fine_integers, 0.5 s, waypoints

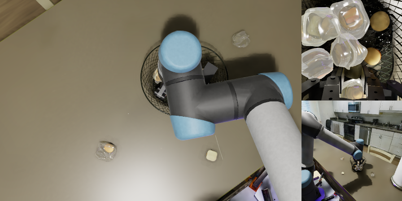R 527 -88 23, 0 0 -100, -38 92 0, 24. Camera 412 60 1004, 10 -7 -99, -57 -82 0
52689,-8764,2326,-6155,30793,-66,2377

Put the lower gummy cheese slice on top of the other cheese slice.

52689,-8764,3726,-6128,30787,-82,2295
